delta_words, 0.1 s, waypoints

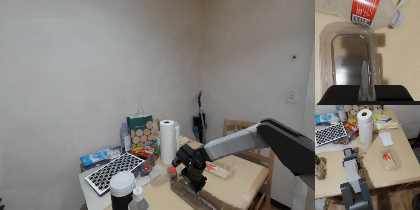R 163 499 516, -7 89 44, 81 -21 55, 0. Camera 525, -1 14 99, 100 4 0

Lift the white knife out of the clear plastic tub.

R left 10 down 3 near 11 tipnear 1
